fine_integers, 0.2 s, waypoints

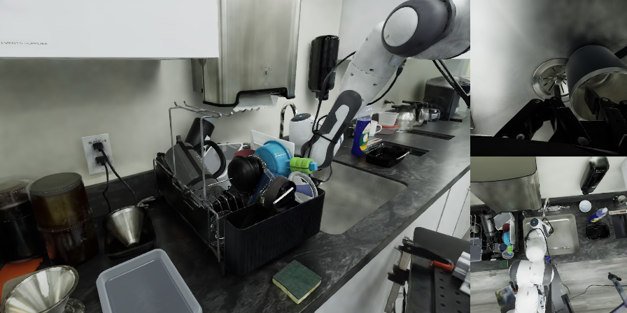R 558 -340 -62, -2 -23 -97, 99 -11 0, 40. Camera 246 554 446, 55 -76 -35, -81 -59 -1
55821,-33997,-6237,22220,19819,-2551,3969

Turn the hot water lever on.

55807,-33428,-4269,22295,19779,-2544,3920
